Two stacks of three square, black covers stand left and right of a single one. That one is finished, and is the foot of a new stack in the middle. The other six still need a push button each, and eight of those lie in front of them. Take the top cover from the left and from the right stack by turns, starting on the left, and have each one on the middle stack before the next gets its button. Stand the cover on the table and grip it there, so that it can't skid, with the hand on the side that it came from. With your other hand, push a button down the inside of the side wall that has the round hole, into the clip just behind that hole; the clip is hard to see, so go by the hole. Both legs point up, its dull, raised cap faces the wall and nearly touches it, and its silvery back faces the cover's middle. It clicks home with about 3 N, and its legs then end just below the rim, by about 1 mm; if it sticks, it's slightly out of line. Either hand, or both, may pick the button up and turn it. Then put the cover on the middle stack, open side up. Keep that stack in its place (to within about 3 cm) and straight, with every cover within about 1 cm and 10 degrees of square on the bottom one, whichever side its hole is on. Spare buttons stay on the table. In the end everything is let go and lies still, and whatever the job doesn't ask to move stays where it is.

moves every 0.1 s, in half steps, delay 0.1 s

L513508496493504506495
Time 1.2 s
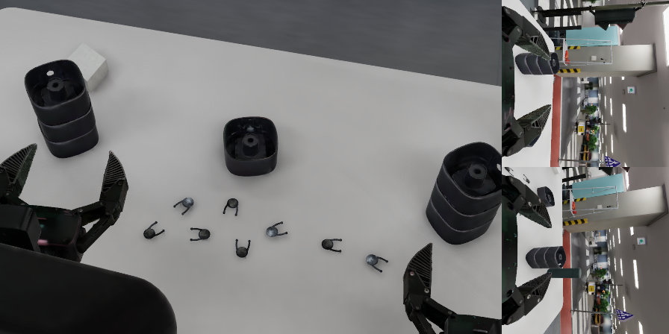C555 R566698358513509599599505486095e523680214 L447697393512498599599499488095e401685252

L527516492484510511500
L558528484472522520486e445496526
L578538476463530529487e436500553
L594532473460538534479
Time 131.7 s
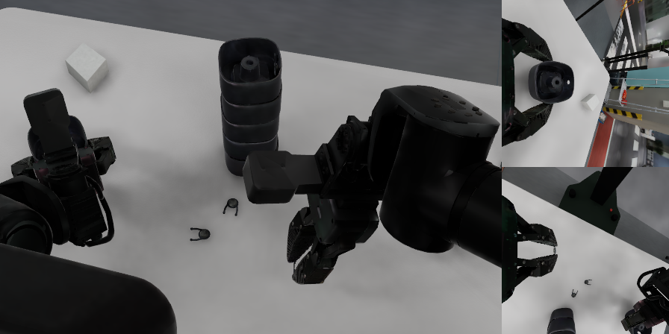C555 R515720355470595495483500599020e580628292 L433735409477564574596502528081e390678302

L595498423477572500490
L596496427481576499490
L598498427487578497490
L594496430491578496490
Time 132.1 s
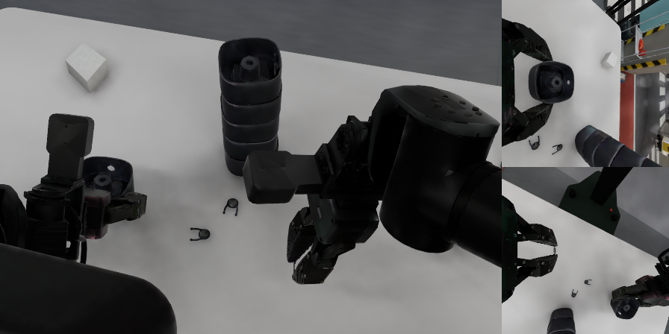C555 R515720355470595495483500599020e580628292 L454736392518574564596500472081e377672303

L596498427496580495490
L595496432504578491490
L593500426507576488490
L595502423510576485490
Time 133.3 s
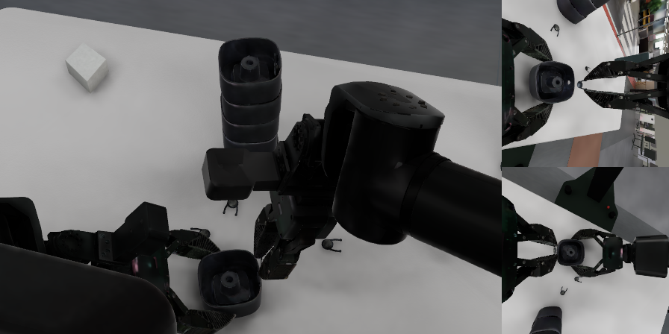C555 R503722358470595495483500598020e573631298 L498740358581557513517499401081e377667310

R484502502
R492500500
hold
R496500499
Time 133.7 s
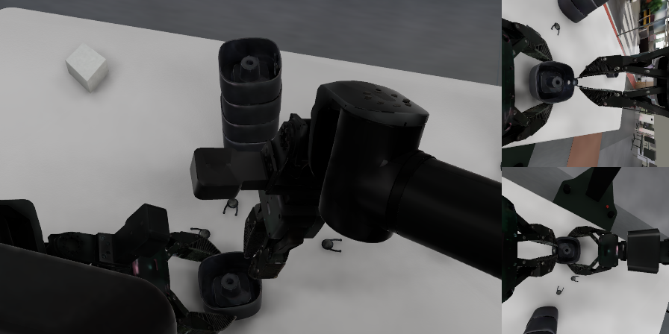C555 R501723358470595495483500599020e571631300 L497740358581557514517499401081e377668310

R496500499
R496500499
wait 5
L500502500
L500506500
L502508499
L503506497
L503506495
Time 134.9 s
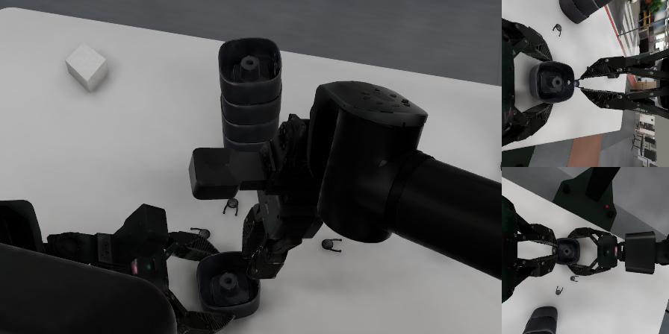C555 R501723358470595495483500599020e571631300 L497741358581557514517500401081e377668309

L503506495
L503508495
L503508495
L500500500
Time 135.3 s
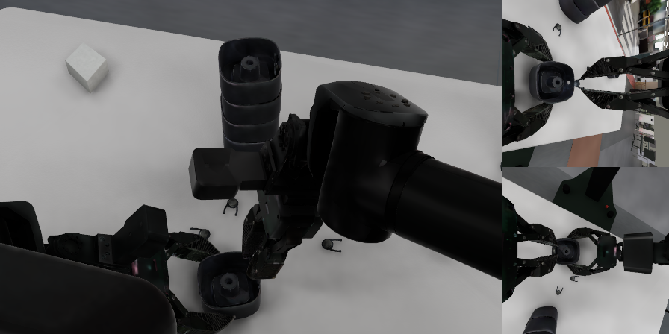C555 R501723358470595495483500599020e571631300 L497742359581557514517500401081e377668309

hold
hold
hold
hold
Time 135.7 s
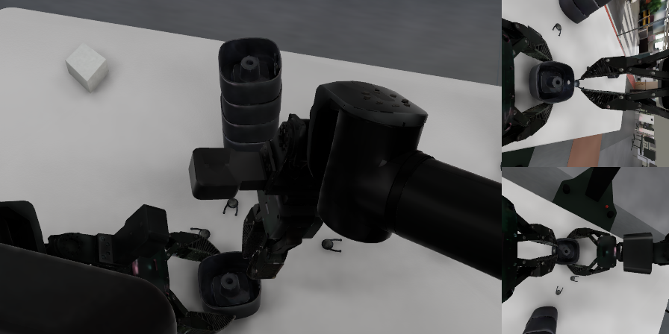C555 R501723358470595495483500599020e571631300 L497742358581557514517500401081e377668310

R501506502 L500502500
R501512502
R503516503
R503518503501502498490
R502520501
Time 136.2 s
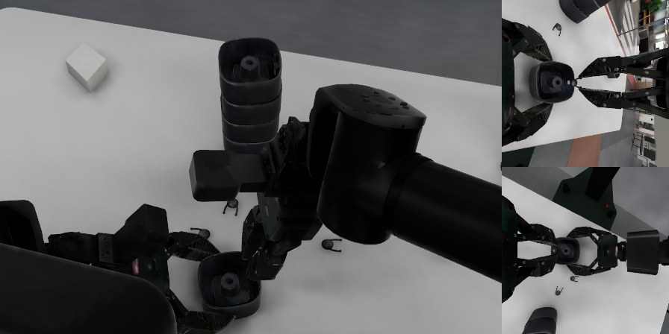C555 R501725359470595496484499599020e570632300 L497742359581557514517500401081e377668310

R502520499
R506520500500500494490
R506520500500500492490
R502520499502498485490
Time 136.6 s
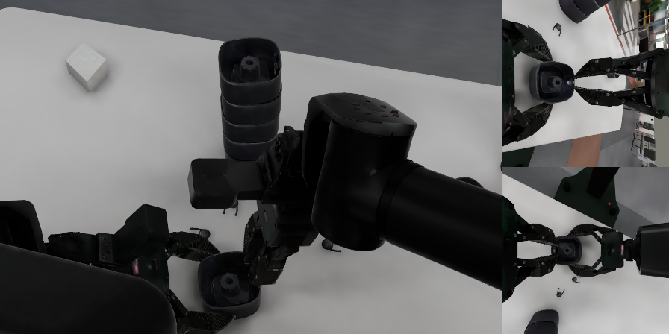C555 R501729359473596496484500599020e568633301 L497742359581557514517500401081e377668310

R502518501504500478490
R496508499502498485490
R498508501501498489490
R499514498503500489490
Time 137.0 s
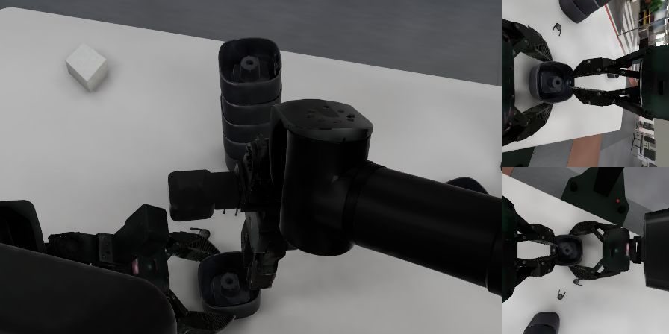C555 R501732359485599497484500599020e564633305 L497742359581557514517500401081e377668310

R499510498502498491490
R501510496
R502514493
R502514493
